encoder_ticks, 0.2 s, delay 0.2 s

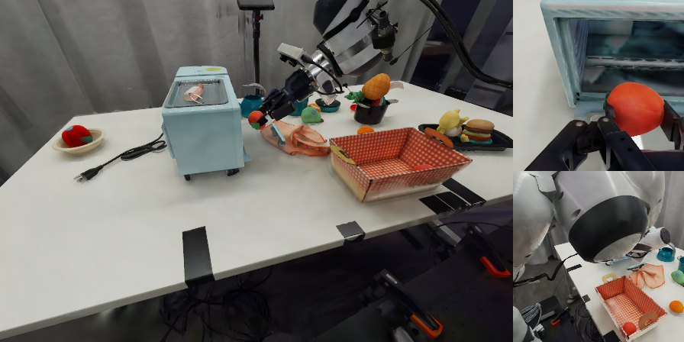R joints -51 50 57 -111 28 145 71, 656 160 134, 16 82 -56, 98 -19 1, 46. Camera 141 390 382, 73 -31 -61, -41 -91 -2
1473,2618,2700,789,2363,3701,2852,46

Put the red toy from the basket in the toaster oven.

1579,2674,2674,840,2368,3780,2881,6
